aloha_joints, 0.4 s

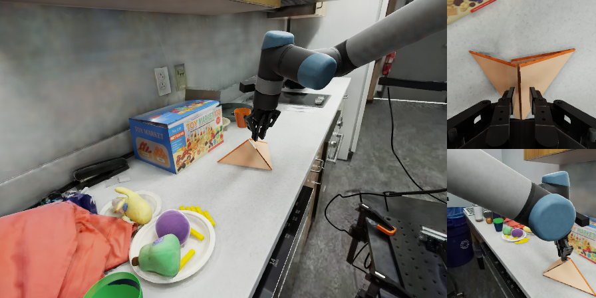R joints -214 -79 108 -132 -91 6, 552 -213 104, 17 -13 -98, -64 -77 -1, 21. Camera 422 457 402, 32 -83 -46, -94 -33 -5
[-3.734, -1.377, 1.881, -2.298, -1.585, 0.099, 0.25]

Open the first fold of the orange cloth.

[-3.727, -1.372, 1.883, -2.290, -1.592, 0.098, 0.25]
